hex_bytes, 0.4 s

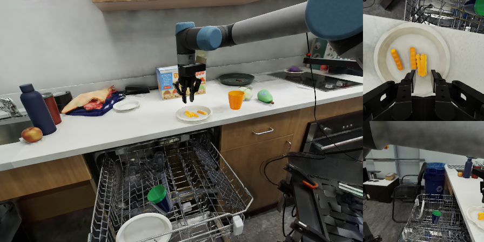R 11 276 769, -1 100 1, -90 -1 -43, 26. Camera 366, -3 45 89, 100 7 0

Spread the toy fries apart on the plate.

7FE7FD801800800800B28
